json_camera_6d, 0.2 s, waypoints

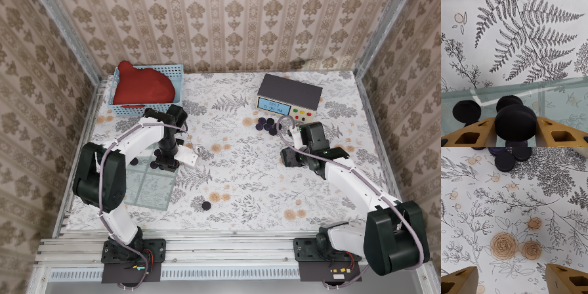R 250 22 959, -11 -5 99, 96 -25 10, 50. L -163 58 989, 3 52 85, -26 82 -50, 28. Camera 944, -4 -49 -87
{"right": {"position": [0.250, 0.022, 0.959], "rotation": [-0.241, -0.967, -0.081, 0.964, -0.249, 0.098], "gripper": 0.050}, "left": {"position": [-0.163, 0.058, 0.989], "rotation": [0.964, 0.210, -0.160, -0.263, 0.825, -0.500], "gripper": 0.028}}

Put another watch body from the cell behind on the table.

{"right": {"position": [0.249, 0.022, 0.960], "rotation": [-0.242, -0.967, -0.079, 0.964, -0.249, 0.098], "gripper": 0.050}, "left": {"position": [-0.095, 0.094, 0.970], "rotation": [0.981, 0.147, -0.127, -0.191, 0.850, -0.490], "gripper": 0.018}}
